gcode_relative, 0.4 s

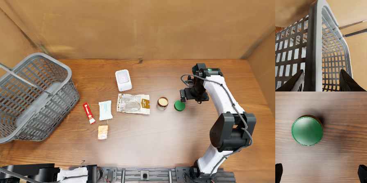R 367 -253 120, -1 0 -100, 2 -100 0, 92. L 110 660 300, 90 33 -30, 39 -24 89, 40. Camera 31 38 858, 47 1 -88, 0 -100 -1

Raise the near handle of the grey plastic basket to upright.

T1 G91 G1 X0.0 Y0.0 Z0.0 A0.0 B0.0 C0.0 S91.8
T2 G91 G1 X3.9 Y-2.2 Z-6.8 A-0.2 B0.1 C0.1 S39.9
